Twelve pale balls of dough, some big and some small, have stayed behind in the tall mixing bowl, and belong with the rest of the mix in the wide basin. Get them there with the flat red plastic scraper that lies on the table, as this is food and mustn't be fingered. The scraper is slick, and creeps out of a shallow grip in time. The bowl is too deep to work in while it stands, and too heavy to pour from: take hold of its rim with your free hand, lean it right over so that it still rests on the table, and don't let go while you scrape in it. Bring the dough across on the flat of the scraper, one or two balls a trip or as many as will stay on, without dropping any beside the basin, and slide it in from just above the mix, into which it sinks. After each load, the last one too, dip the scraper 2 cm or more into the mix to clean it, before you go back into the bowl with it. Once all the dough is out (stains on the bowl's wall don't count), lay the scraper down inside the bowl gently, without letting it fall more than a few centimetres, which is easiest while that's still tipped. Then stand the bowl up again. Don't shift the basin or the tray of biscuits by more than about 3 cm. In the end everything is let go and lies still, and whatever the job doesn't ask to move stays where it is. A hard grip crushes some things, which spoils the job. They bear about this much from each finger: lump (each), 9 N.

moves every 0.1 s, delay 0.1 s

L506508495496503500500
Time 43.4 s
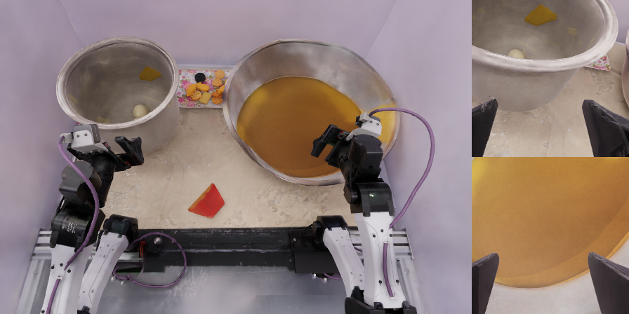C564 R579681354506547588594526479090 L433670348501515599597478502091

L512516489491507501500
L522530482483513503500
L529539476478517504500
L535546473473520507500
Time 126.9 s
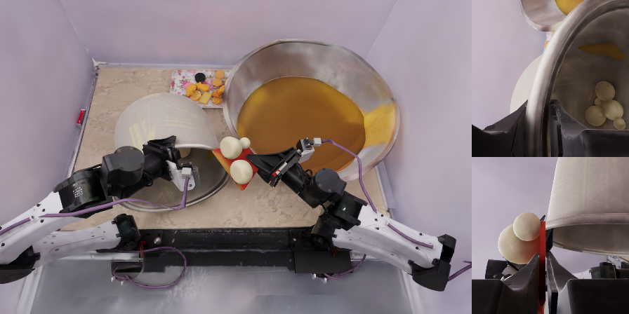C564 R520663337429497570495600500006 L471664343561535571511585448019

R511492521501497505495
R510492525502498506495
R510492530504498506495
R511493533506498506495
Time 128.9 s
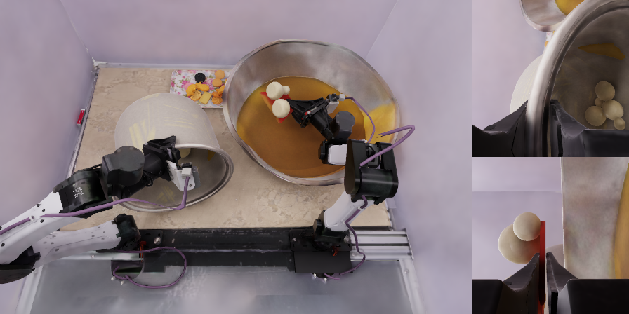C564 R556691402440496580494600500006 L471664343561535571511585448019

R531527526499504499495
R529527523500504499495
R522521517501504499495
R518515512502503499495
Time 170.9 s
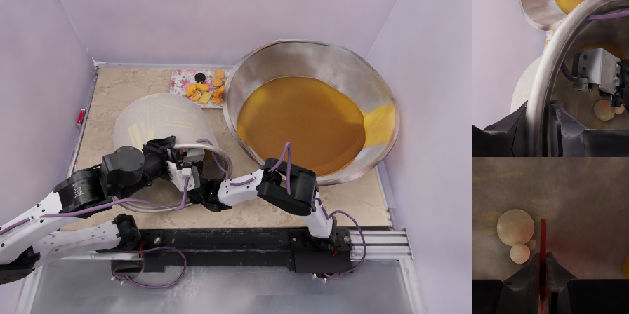C564 R465720361468524592594522527006 L471664343560536571511585448019

R485496506495502521495
R485497504493502524495
R484498503492502527495
R483497502491503529495
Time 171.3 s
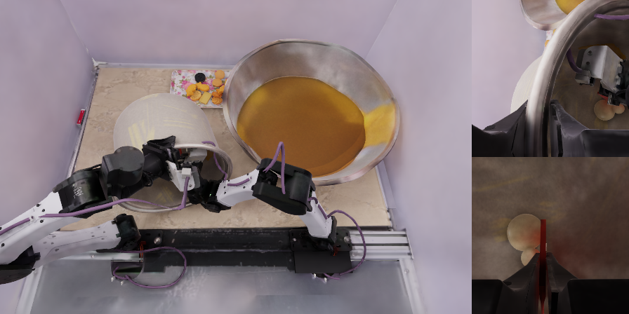C564 R463721361467522592590537524006 L471664343560536571511585448019

R481496501491502531495
R480495500490502532495
R478493499490501534495
R477491498490501535495
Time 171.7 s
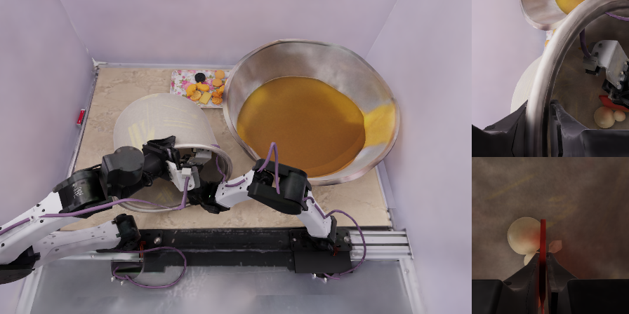C564 R460723361465522591580558517005 L471664343560536571511585448019

R475488498490501536495
R475484499490501537495
R473482498490500537495
R471479497490499538495
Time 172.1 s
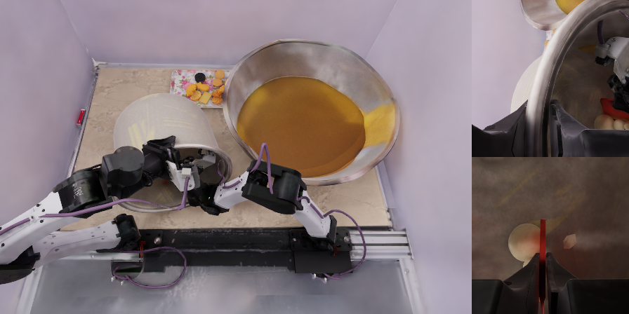C564 R458725361464520591563577508005 L471664343560536571511585448019

R469476496491498539495
R467473495491498540495
R467471494492498540495
R470469496493499541495
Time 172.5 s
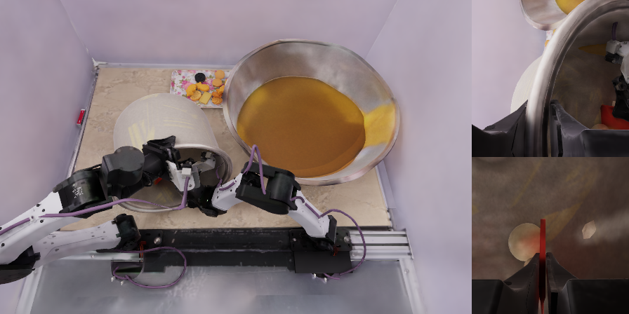C564 R453725360460517590541591501005 L471664343560536571511585448019

R471467497493499541495
R472464499494499542495
R472462499495499542495
R472457499498499541495
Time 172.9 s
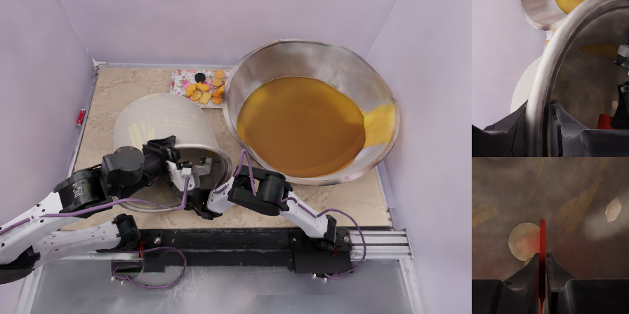C564 R447723359457510590515599497006 L471664343560536571511585448019

R474456500500499540495
R477452500502500536495
R479447500503500533495
R483451496504498519495
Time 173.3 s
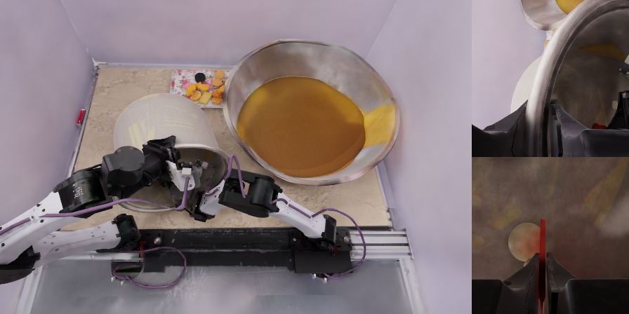C564 R442719360459499591491600497006 L471664343560536571511585448019

R486455492505496508495
R491463491505495501495
R491465492505495497495
R491466491505495498495
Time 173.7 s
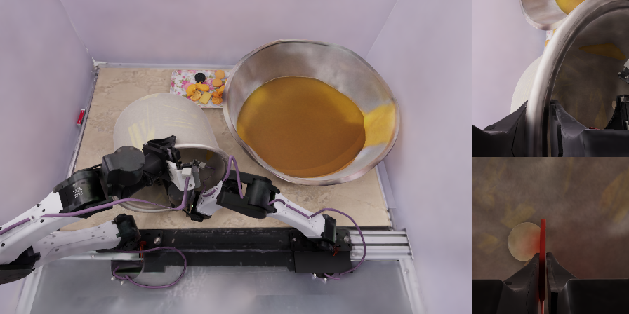C564 R441717360459496591488599499005 L471664343560536571511585448019

R491467492504495500495
R491469492503494503495
R491470491502494504495
R491470491502494504495
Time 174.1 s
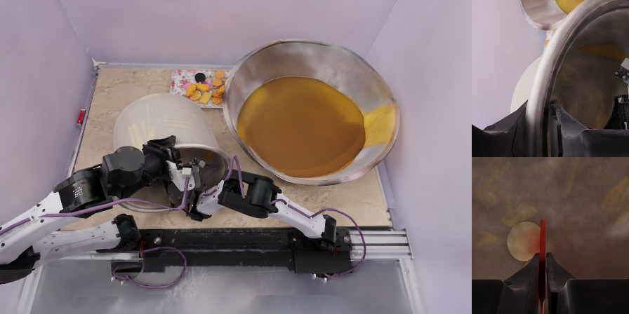C564 R441716360459496591493600501005 L471664343560536571511585448019

R491470491502494504495
R491471492502495505495
R493476493502496505495
R495485497501497504495
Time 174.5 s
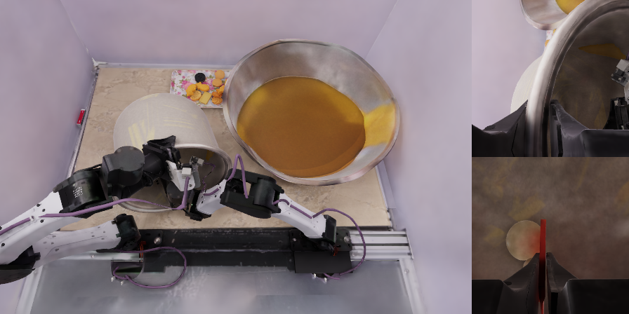C564 R439711358457495590493600502005 L471664343560536571511585448019

R496490498501497504495
R496491498500498504495
R496491498500498504495
R496491498500498504495
R496491498501498504495
R496492498501498503495
R497492498500498503495
R497492498500498503495
R497492498500498503495
R497493499500498503495
